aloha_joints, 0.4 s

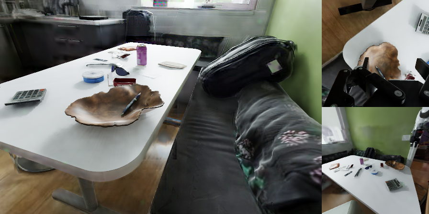R joints -5 -22 -16 -138 5 111 -8, 382 -111 340, -7 20 -98, 24 95 18, 88. Camera 263 -506 317, 67 54 -50, 64 -76 4
[-0.079, -0.392, -0.281, -2.412, 0.085, 1.929, -0.144, 1.00]

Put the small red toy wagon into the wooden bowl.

[-0.028, -0.210, -0.208, -2.333, 0.143, 2.067, 0.038, 1.00]
